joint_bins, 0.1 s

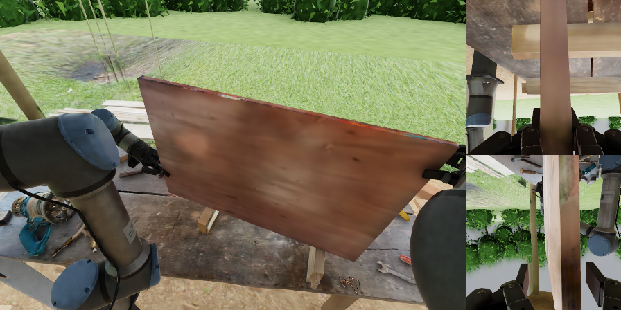R joints -133 -99 -71 -173 146 13, 303 -470 530, 18 97 -17, -98 18 -1, 58. L joints -56 -98 -106 -117 52 -28, 432 239 225, -16 -85 -50, 98 -18 -1, 27. Camera -113 -142 844, 74 16 -65, 22 -98 0

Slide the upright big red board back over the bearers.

129 127 130 126 128 128 170 129 129 127 128 128 129 0
